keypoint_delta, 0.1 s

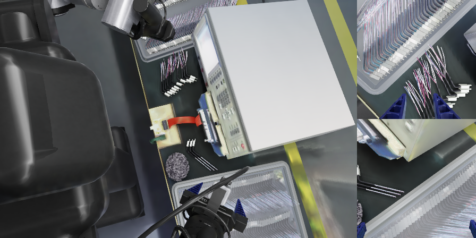R 110 836 -43, 33 78 53, 91 -11 -41, 103. L -47 872 421, 27 94 20, 91 -18 -36, 29. Camera 1019, 0 98 19, 100 0 0

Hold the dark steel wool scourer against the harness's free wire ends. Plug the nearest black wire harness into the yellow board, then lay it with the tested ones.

R474511525464512473479514515 L508525464451517495473507447
